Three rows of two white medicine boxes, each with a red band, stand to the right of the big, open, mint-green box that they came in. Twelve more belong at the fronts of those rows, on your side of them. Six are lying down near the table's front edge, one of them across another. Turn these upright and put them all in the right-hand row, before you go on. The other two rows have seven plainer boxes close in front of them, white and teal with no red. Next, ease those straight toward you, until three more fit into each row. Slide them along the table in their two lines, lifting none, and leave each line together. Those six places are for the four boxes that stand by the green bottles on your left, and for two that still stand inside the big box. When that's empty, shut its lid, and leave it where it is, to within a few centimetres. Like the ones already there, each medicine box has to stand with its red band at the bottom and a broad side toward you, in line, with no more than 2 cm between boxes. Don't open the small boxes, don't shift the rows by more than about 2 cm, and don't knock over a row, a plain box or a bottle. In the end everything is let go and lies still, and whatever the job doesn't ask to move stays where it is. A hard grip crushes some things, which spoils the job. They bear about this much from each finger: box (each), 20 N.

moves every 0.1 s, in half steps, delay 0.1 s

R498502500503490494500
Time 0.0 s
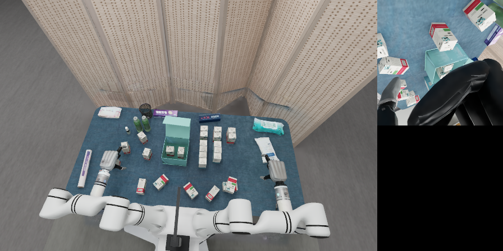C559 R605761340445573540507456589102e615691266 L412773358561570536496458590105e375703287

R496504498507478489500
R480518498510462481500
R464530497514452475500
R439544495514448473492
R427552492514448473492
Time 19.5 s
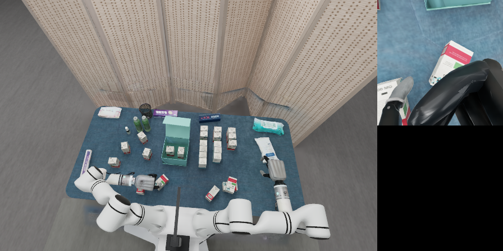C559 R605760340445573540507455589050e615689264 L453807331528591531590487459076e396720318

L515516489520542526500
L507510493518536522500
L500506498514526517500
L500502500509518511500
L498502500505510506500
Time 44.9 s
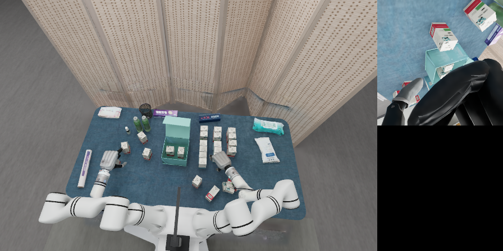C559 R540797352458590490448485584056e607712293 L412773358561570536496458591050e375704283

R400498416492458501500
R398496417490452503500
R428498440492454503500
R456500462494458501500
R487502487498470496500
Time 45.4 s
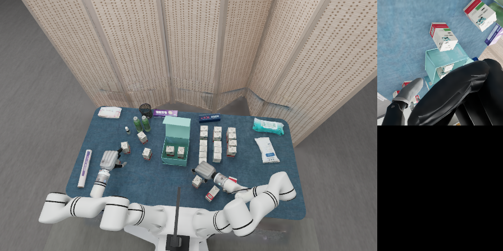C559 R519796335463587468421489560056e604710301 L412773358561570536496458591050e375704283

R498502498500480498500
R502502502500490498500
R504502502
hold
hold
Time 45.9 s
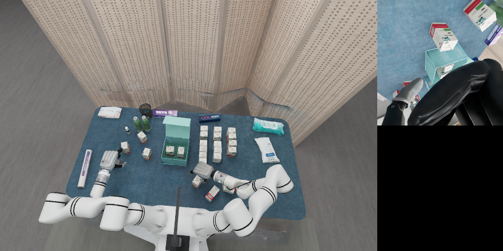C559 R519796334468588464415490552056e601707306 L412773358561570536496458591050e375704283

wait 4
R500518500
R500534500
R498540498
R498538500
R500530500
R500524500
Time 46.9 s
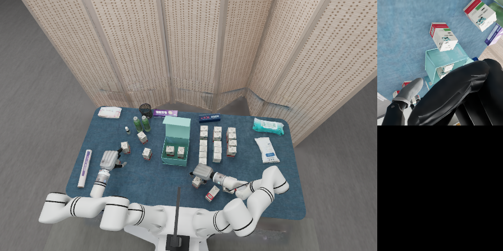C559 R519804334468588464415490552056e599712307 L412773358561570536496458591050e375704283

R500514500502502502491
R500508498500502502491
R500504498500500500483
R500500500500500500483
R500500500500500500483
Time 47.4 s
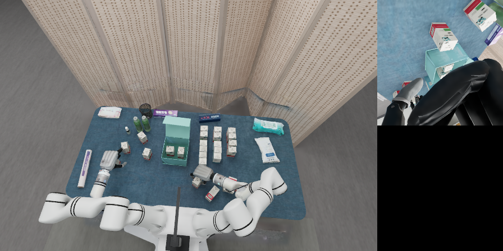C559 R519807334467588465416490553038e598715306 L412773358561570536496458591050e375704283

R498500500500500500483
R498500500500500500486
R500500502500500500491
R498500502500500500491
R500500500500500500491
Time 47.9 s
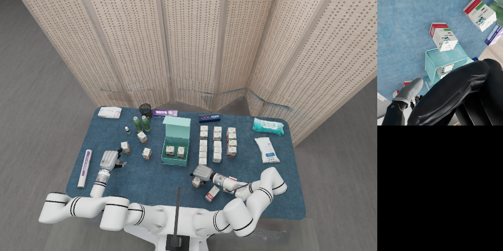C559 R519807334467588465416490553037e599715306 L412773358561570536496458591050e375704283

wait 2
R500482500
R500464500
R519462512498518502490
R542472522498536502490
R577472527496544502490
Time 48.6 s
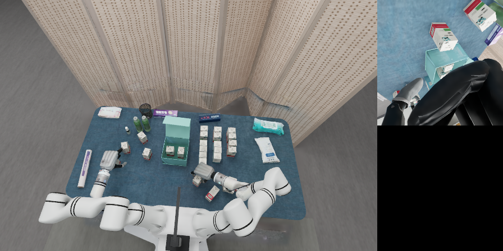C559 R521801336465588468420489559037e602711303 L412773358561570536496458591050e375704283

R597462530498542504490
R608458537504540502490
R607458535504538502490
R606460541506536501490
R605464547508536499490
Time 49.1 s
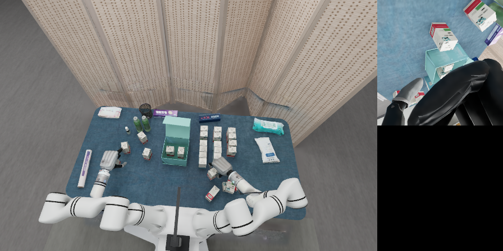C559 R548791345453587485448487584037e611703290 L412773358561570536496458591050e375704283

R601474555508538501490
R602480561510540501490
R596504568512544501490
R589524572514548503490
R557550553512544503490
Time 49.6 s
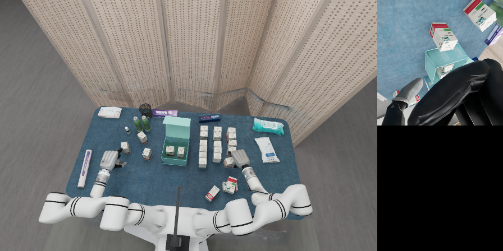C559 R573790361452587511482478596037e611706284 L412773358561570536496458591050e375704283

R533562537512538503490
R509556515508526505490
R507542505506518503490
R504520502502508502490
R502506500
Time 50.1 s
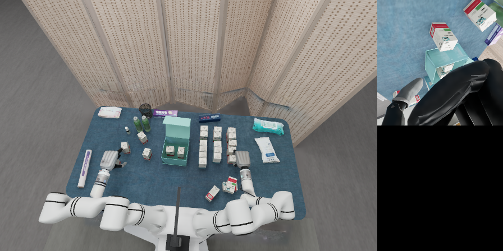C559 R577801366454585527502471596037e606723282 L412773358561570536496458591050e375704283

hold
hold
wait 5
R501510506
R503522512502498500490
R501524510
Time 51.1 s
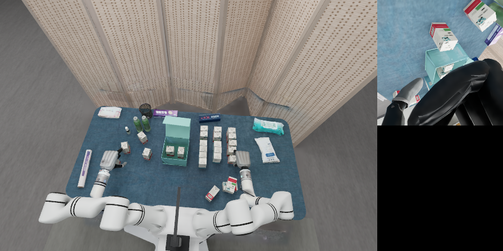C559 R578803367454584528503471595037e605725283 L412773358561570536496458591050e375704283

R498522504
R496514502500498500527
R498510500500498500527
R498504500500498500511
R498504498
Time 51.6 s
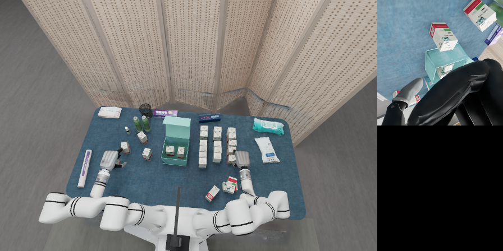C559 R578806368454584527502470595049e603728284 L412773358561570536496458591050e375704283

hold
hold
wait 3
R500492500
R500484500
R500460500
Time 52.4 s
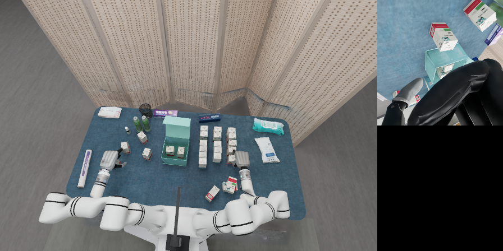C559 R577805368454584527501470595049e604726284 L412773358561570536496458591050e375704283

R502442500
R491448465494488503505
R480462428488474501505
R461480395480462500507
R448484386476456500506
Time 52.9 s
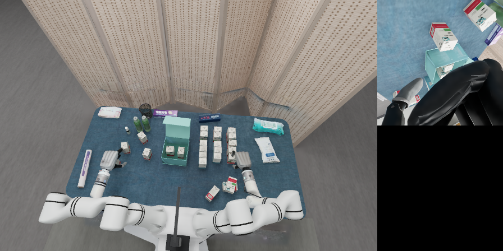C559 R574795359450585516489476596052e610713282 L412773358561570536496458591051e375704283

R432500390474450500506
R425510400472448500505
R417530405472446500500
R420546409472448498500
R439556427474454498500
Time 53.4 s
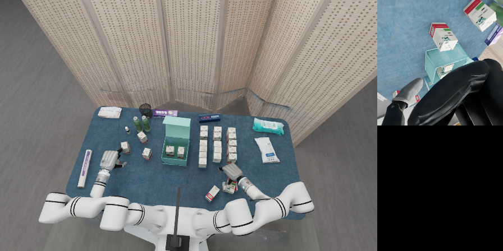C559 R555797332451582472448498586055e612700287 L412773358561570536496458591051e375704283

R457556448478460500500
R482546474486470499500
R491534487490478499500
R500516498498490498500
R500504500
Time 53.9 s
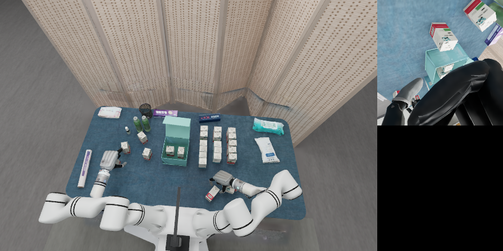C559 R547809323462576448427510568055e606704299 L412773358561570536496458591051e375704283

hold
hold
hold
R500518500
R500536500
R500542498
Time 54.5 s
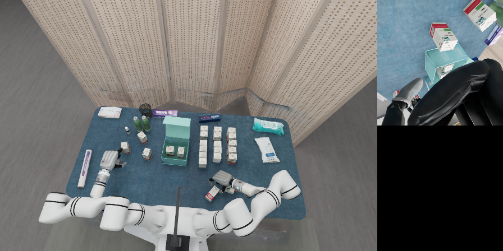C559 R547811323462576448427509568055e606706300 L412773358561570536496458591051e375704283

R500538500
R500528500
R502522500
R500514500500500500491
R500508500500500500491
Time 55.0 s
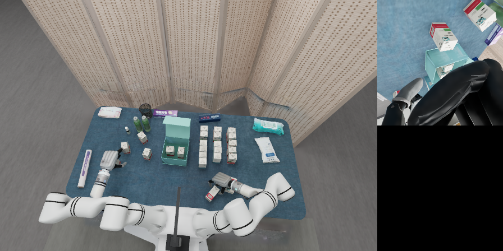C559 R547819323462576448427509568055e604713299 L412773358561570536496458591051e375704283

R500502500500500500483
R502500500500500500483
R502500500500500500483
R502500500500500500483
R502500500500500500486
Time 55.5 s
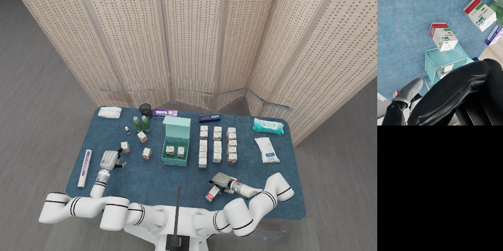C559 R547819323462576448427509568037e603713299 L412773358561570536496458591051e375704283

R502500500500500500491
R502482500500500500491
R500464500500500500491
R502428502513496493490
R505402506529492485490
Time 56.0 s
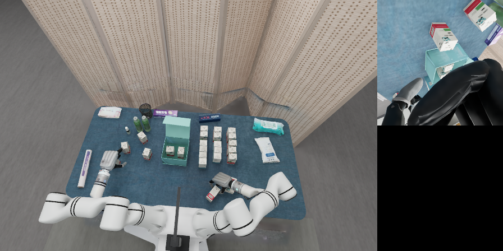C559 R548812322466580451425509566037e606706297 L412773358561570536496458591051e375704283

R523390512538496479490
R544390518546502472490
R571402530545510468490
R588416540543516466490
R603434551541520462490
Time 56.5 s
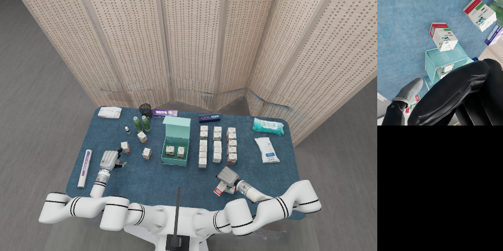C559 R562787329492599488427503569037e613689282 L412773358561570536496458591051e375704283

R601448553539522464490
R595470556537524463490
R589488556537526461490
R569512550533528461490
R560530547531530459490
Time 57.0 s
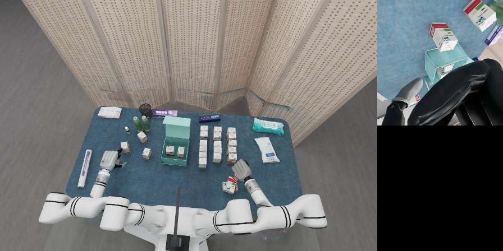C559 R584780342528594518441502581037e614693272 L412773358561570536496458591051e375704283

R539560537529530461490
R531578531529528459490
R514582517521524466490
R505570510517520470490
R501548506512512479490
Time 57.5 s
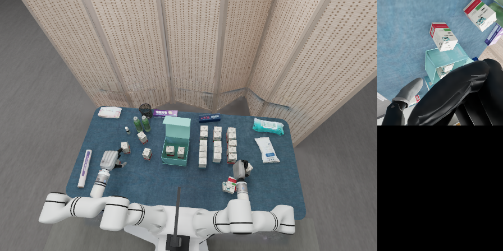C559 R594798350567569527463500593037e603730269 L412773358561570536496458591051e375704283

R498532502507506487490
R502512502503504494490
R498504502
R500498504
hold
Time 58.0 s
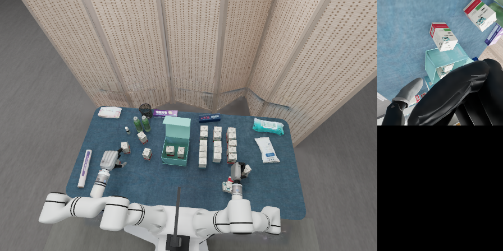C559 R593802350571565526466499594037e595740270 L412773358561570536496458591051e375704283

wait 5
R500510502502498502490
R498522502504498502490
R498524502
R496522502
R498512500502498500527
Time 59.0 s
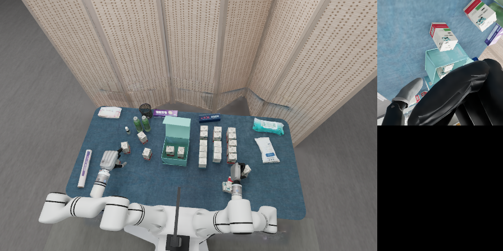C559 R594806351571565528466497594037e592743270 L412773358561570536496458591051e375704283

R496506500502498500527
R496502500500500500512
hold
hold
hold
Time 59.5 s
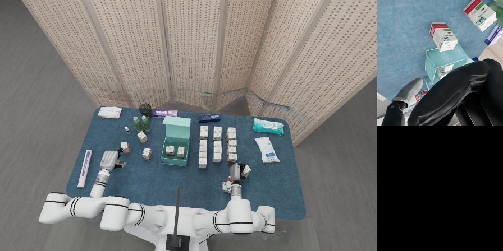C559 R594807351571564529465497594049e592743271 L412773358561570536496458591051e375704283

hold
R500492500
R500484500
R502462500
R504444498
R504462498494498519500
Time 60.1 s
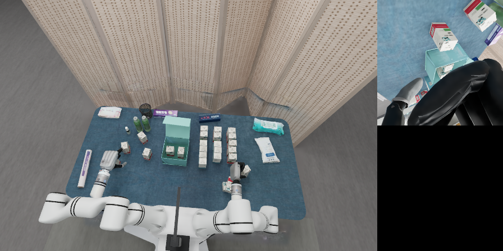C559 R593800351571564529465497593050e596738270 L412773358561570536496458591051e375704283

R504490498485496537500
R506498497480494546505
R504492500480494548505
R504490500478492548506
R504490500478492548506
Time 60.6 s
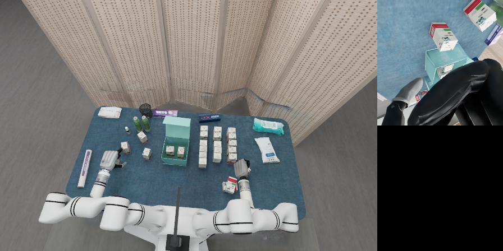C559 R592799350535592518462496592052e609720272 L412773358561570536496458591051e375704283

R506490499480492542506
R506490499481492540500
R504492500483490536500
R512494499485492529500
R508496497485492529500
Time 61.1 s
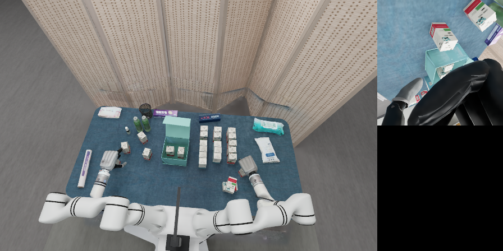C559 R592797350497600504459495591055e614702277 L412773358561570536496458591051e375704283

R510498499485492529500
R510498499486492527500
R510498501488492527500
R506500499488492527500
R506502499490492523500
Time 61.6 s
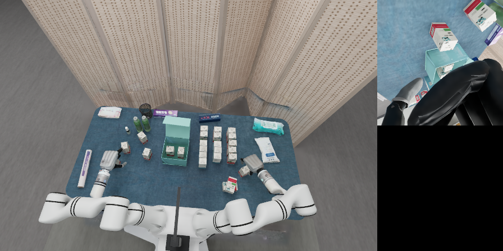C559 R593796350466593490458494590055e613698284 L412773358561570536496458591051e375704283

R502502500493492517500
R502502500495494510500
hold
hold
hold
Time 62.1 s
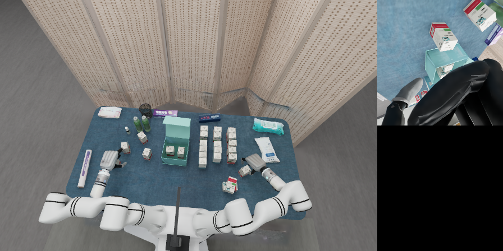C559 R593796350455588484455493589055e611702288 L412773358561570536496458591051e375704283

hold
R502518500
R504536502
R502542500
R502540500
R502532498
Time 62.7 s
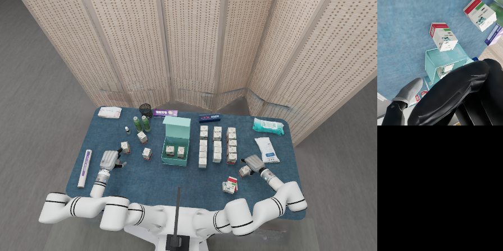C559 R593803350455588484455493589055e610708288 L412773358561570536496458591051e375704283

R502524498
R502512498500500500491
R502506498500500500491
R502502498500500500483
R502502498500502500483
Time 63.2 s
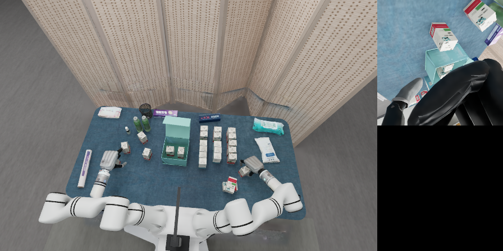C559 R593806350455588484454493589050e609713288 L412773358561570536496458591051e375704283

R502502498500502500483
R502500500500500500483
R502500500500500500486
R500500500500500500491
R498500500500500500491
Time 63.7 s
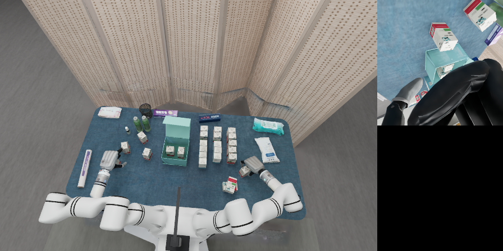C559 R594807350456588484455493589037e609713288 L412773358561570536496458591051e375704283

R500500500500500500491
hold
hold
R500482500
R500464500
R496470504504516502490
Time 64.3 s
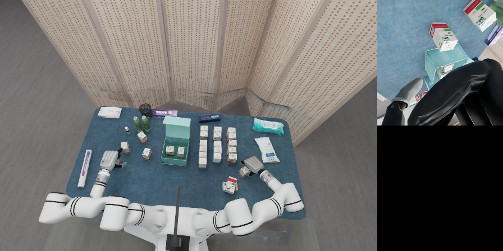C559 R593804349456588484454494589037e610711286 L412773358561570536496458591051e375704283

R493486507510532501490
R476496502510540505490
R466494505511542507490
R451492510511540509490
R441494511511536509490
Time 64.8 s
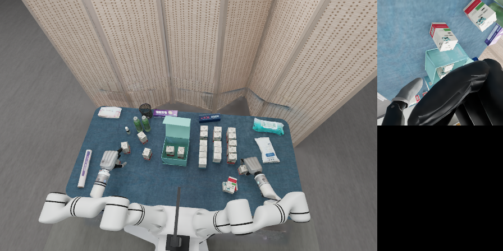C559 R589802351455589505480485597037e612710278 L412773358561570536496458591051e375704283

R435494512511532509490
R437496512511528509490
R449496511511520509490
R463496507511514507490
R484498503506508501490
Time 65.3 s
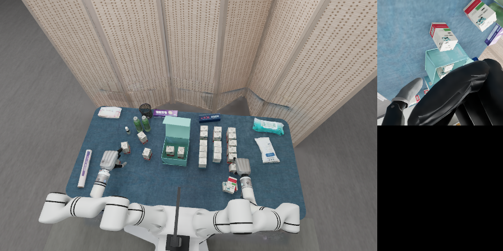C559 R575801354455586524504474597037e608723270 L412773358561570536496458591051e375704283

R496498500
R502498502
hold
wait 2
R501508510
R501518516502500502490
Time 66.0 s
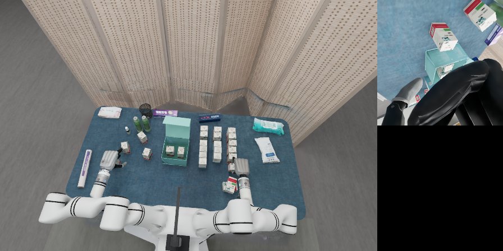C559 R574801354455585526505474596037e606726270 L412773358561570536496458591051e375704283

R501520514
R499518508
R496512504500498502527
R498508502500498502527
R500504500500500498513
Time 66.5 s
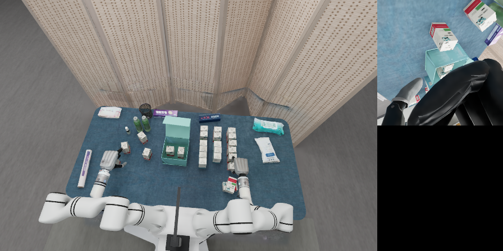C559 R574805357453584527506473596048e604729271 L412773358561570536496458591051e375704283

hold
hold
hold
hold
R498492498
R498484500
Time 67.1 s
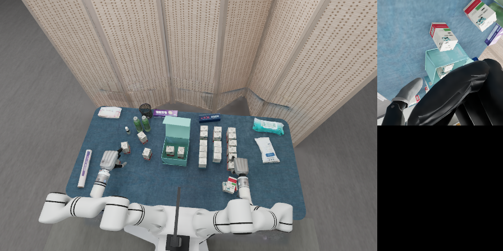C559 R574805357454585527505473596049e605729271 L412773358561570536496458591051e375704283

R502462500
R504444500
R500426504498500504500
R497420506495500507500
R497442506478506520505
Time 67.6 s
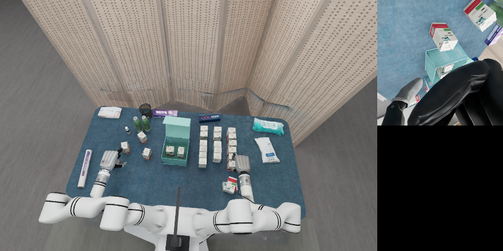C559 R574793357453584525506474596049e609719272 L412773358561570536496458591051e375704283

R492468505461510534505
R494482503455512534506
R492482503455512532505
R492488501454516530507
R494492501454518524506
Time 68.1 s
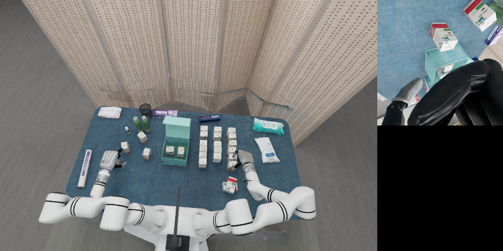C559 R572786357431572502520517596054e611693285 L412773358561570536496458591052e375704283

R495498494453520518507
R501502492457524514506
R501506486459526508507
R502508482460528502506
R504512472465538493508
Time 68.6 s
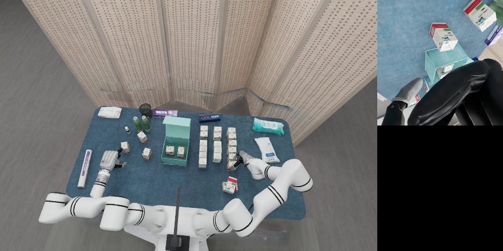C559 R571788353422562491535555576060e599674304 L412773358561570536496458591052e375704283

R505514465469544487507
R504518451474546480506
R502516450484550475505
R501514444493550470500
R497512446499548470500
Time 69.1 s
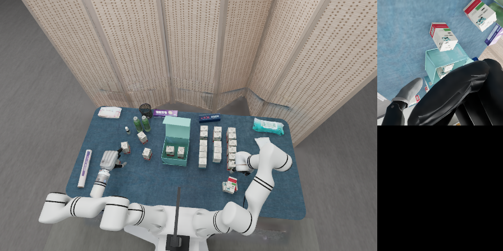C559 R573791343432573511569558543065e584671318 L412773358561570536496458591052e375704283

R494508450505544469500
R494506454511546469500
R492504457515544471500
R490504459520544472500
R489504467522542476500
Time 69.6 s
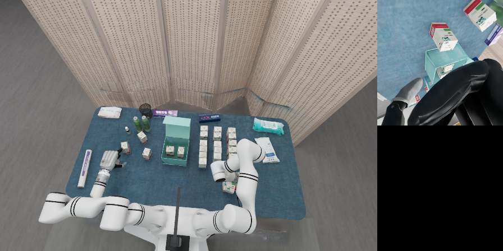C559 R572793331470582548595531506065e565686330 L412773358561570536496458591052e375704283

R489504469526542476500
R490504475530544477500
R488506475530542479500
R486508473525530486500
R481514468517520490500
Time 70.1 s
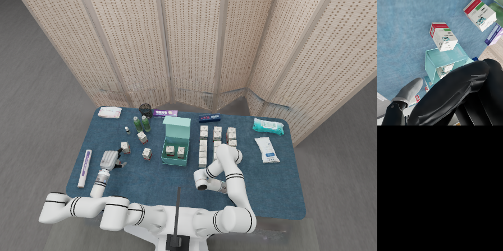C559 R570794325505570572596517477065e550701332 L412773358561570536496458591052e375704283

R486526475508510495500
R489536485
R496522496
R498508500
R500500502
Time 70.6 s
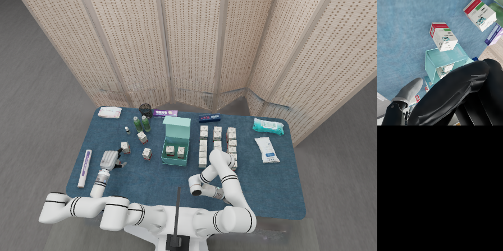C559 R567799320512566574595515472065e544710330 L412773358561570536496458591052e375704283

hold
hold
R500518502
R500536502
R500542500
R500538500
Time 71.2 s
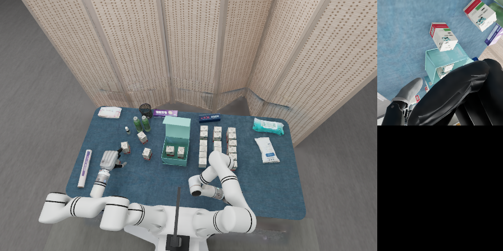C559 R567804321512565575595515472065e544713329 L412773358561570536496458591052e375704283

R500530500
R500524500
R502514500500500500491
R500506500500500500491
R500502502500500500483
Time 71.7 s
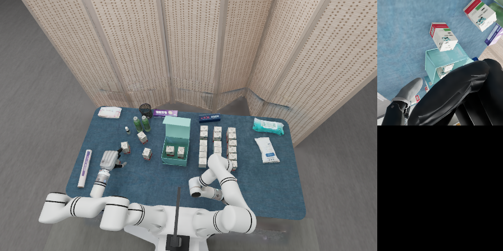C559 R567809320512565575595515472065e543718328 L412773358561570536496458591052e375704283

R500502502500500500483
R500502500500500500483
R500500500500500500483
R500500500500500500489
R500500500500500500491
